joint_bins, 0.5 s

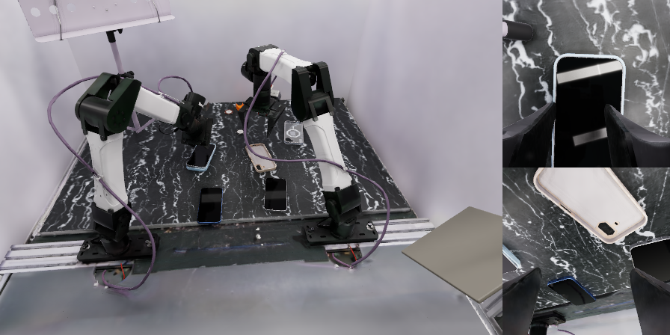R joints 25 130 125 -86 0 54, 365 -106 121, -2 -1 -100, -49 -87 2, 84. L joints -31 106 62 -3 -12 -12, 403 99 46, 67 -15 -73, -23 -97 -1, 46. Camera -503 -10 719, 75 -6 -66, -9 -100 0

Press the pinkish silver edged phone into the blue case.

128 128 128 128 128 128 255 116 93 90 128 121 119 139
